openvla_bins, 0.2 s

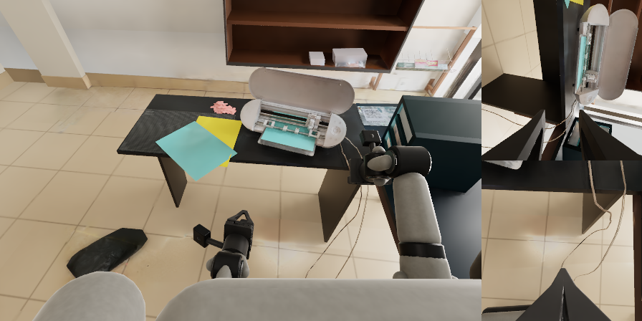R 341 41 703, 5 15 99, 100 4 -6, 0. L 8 156 645, 19 -44 88, 6 -89 -46, 29. Base. Camera 687, -1 -69 -73

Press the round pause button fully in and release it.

128 128 128 128 128 128 0 128 128 128 128 128 128 84 135 131 126
